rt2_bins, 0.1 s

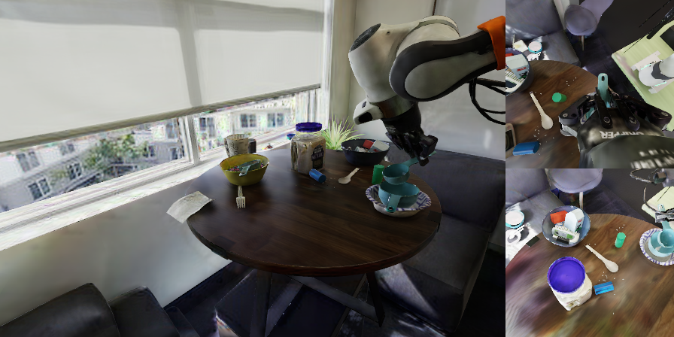R 440 -76 126, -29 -48 -83, -86 51 1, 19. Camera 295 642 374, 68 -63 -37, -70 -71 -7

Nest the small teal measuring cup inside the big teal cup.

0 128 128 127 128 128 128 254
